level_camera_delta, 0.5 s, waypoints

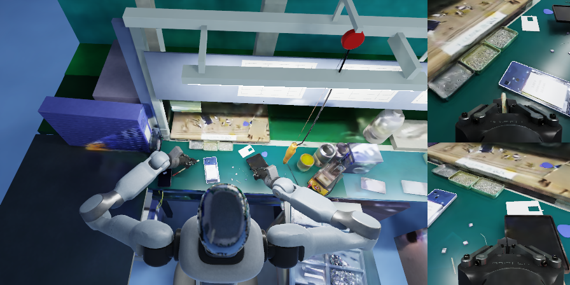R 230 1316 628, -36 65 67, 88 1 47, 2. L -91 1325 673, 56 74 37, 56 0 -83, 9. Camera 1368, 1 86 52, 100 -1 0

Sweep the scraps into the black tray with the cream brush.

R499499448502482500498 L527500490500484499497
